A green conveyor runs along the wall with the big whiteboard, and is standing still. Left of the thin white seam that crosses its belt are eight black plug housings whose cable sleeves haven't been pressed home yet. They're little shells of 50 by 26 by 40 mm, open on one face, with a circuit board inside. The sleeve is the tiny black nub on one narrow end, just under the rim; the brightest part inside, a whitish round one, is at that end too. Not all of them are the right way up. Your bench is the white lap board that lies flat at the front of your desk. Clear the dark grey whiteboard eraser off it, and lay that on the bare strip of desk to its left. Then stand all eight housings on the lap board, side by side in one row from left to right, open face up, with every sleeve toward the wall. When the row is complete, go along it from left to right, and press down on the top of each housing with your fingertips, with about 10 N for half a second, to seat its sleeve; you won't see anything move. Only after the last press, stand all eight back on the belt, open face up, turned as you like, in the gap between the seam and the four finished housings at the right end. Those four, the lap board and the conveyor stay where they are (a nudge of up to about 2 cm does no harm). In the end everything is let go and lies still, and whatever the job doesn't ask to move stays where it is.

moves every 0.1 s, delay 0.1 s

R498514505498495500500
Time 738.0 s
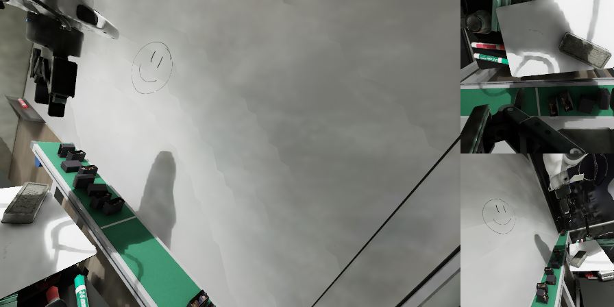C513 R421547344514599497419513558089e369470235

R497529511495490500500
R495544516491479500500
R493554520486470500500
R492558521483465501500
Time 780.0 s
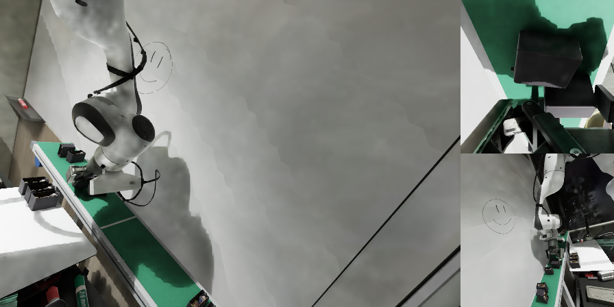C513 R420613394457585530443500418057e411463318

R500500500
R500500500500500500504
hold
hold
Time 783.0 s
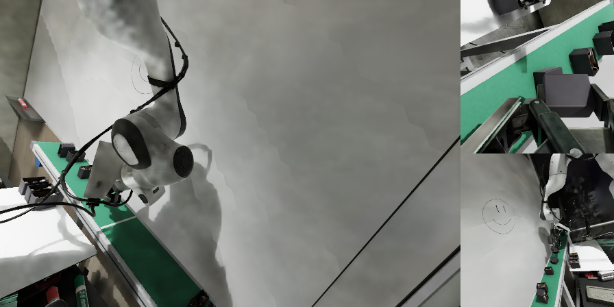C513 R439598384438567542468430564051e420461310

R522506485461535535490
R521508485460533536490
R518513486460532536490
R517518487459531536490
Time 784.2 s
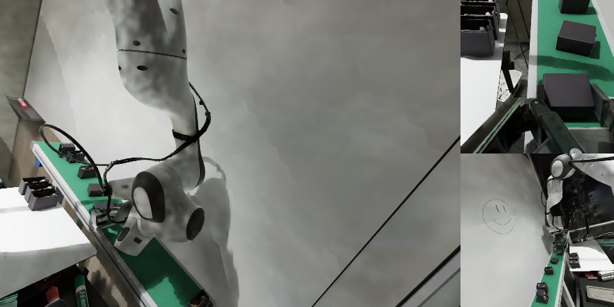C513 R449613377428554543550496587051e436476321

R499497503497501504490
R499497502497501504490
R498498501498501504490
R499498500498500503490
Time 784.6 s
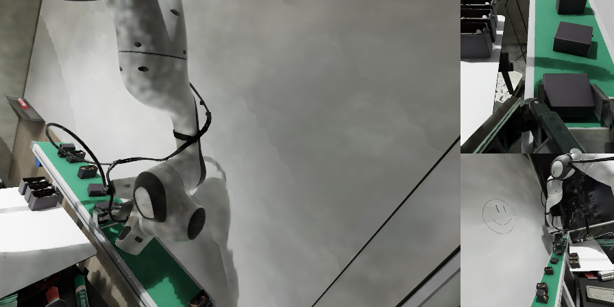C513 R449612377428554544551498586051e436476322

hold
hold
R500500498
R500500497
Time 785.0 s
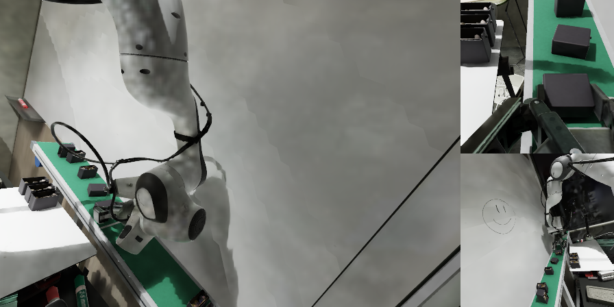C513 R449612378427553543551500586051e436477322

R500500497
R500500497
R500500497
R500500497
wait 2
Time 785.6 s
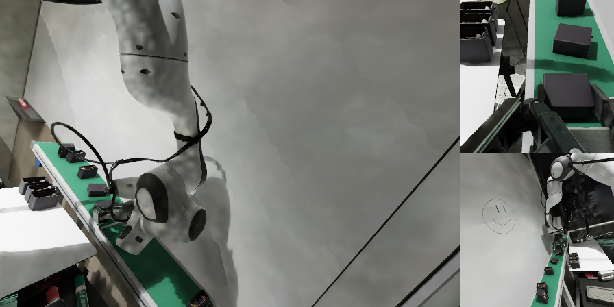C513 R449612377427553543551501586051e437477322

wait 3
R500501501
R500503501501500499490
R500503501501500499536
R500504501501500499536
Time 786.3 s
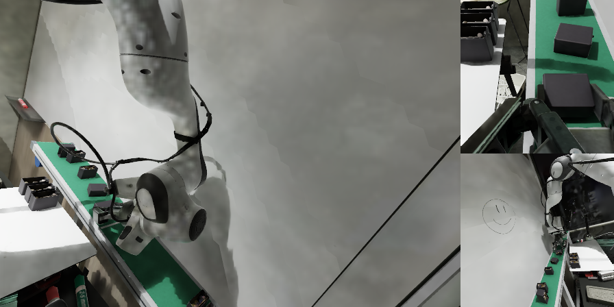C513 R449612377427553543551501586051e437477322

R500504501501500499536
R500504501501500499527
R500503501501500499517
R500502501501500499507
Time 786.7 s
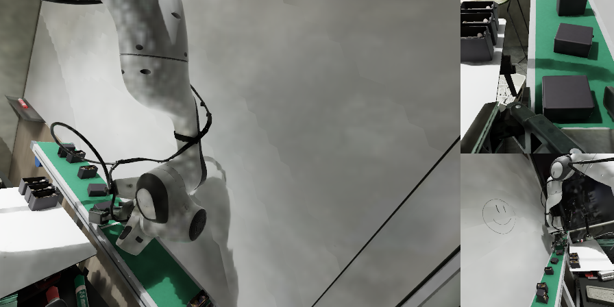C513 R449612377427553543551501586083e437477322

R499493500500500497500
R499483499499500495500
R499481499493500485500
R499480497486500475500
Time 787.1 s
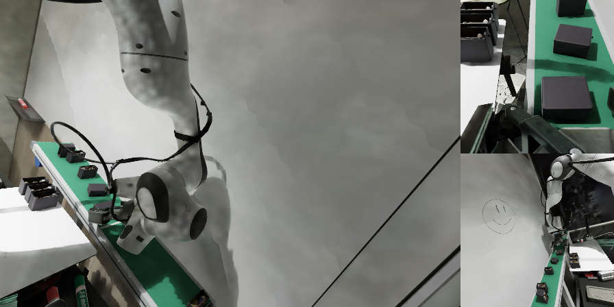C513 R450612377427554542550500586085e435476321

R495480497482501468500
R490478498480501465500
R487478496481502465500
R488480494481502465500
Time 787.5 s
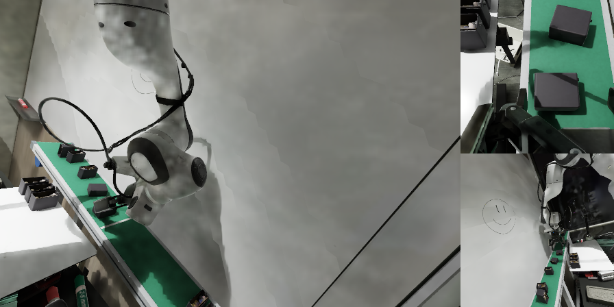C513 R452609378447580529549501587085e422466316

R490486493482503465500
R491491494483503465500
R493497496484502465500
R494501497485502466500
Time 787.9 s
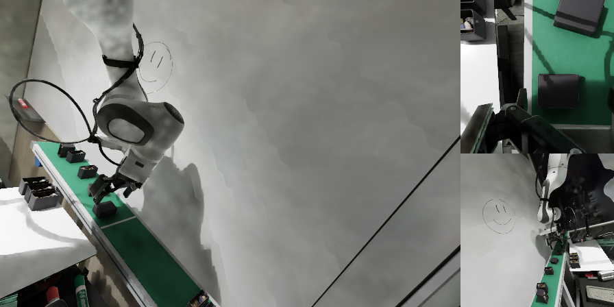C513 R450606378480598508549503587085e410459310

R495504498486502468500
R496503499491502476500
R497505502491502476500
R500507502489502473500
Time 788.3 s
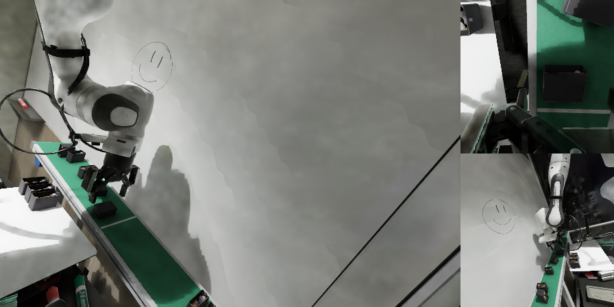C513 R449607377511599491549502587085e403458311

R501509501485501469500
R500512504484501469500
R501515507485500470500
R503517509490500479500
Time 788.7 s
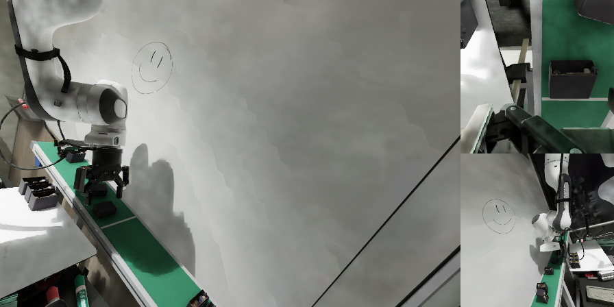C513 R449609375538589477551501586085e397461318

R504517508494500487500
R506512506497500493500
R505505504499500496500
R501500504
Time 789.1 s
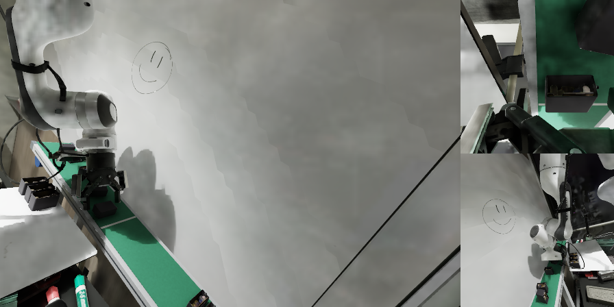C513 R450614376550581470551500586085e390468327

R498498503
R496497503
R496498502
R496498501
